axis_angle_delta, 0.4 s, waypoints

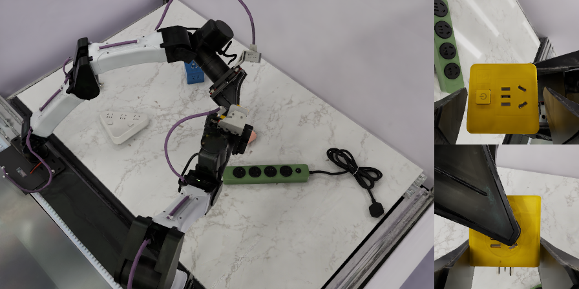R 379 -126 226, 89 45 -6, 44 -88 -16, 60. L 403 -117 238, 5 -90 -44, -55 -39 74, 82. Camera -149 -602 1175, 40 40 -83, 71 -70 0

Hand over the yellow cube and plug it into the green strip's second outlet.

right position: 0.0 0.0 0.0; rotation: -0.09 0.75 0.66 0.1; gripper: 1.8
left position: 0.0 0.1 0.2; rotation: -0.62 -0.59 0.52 0.3; gripper: 8.1
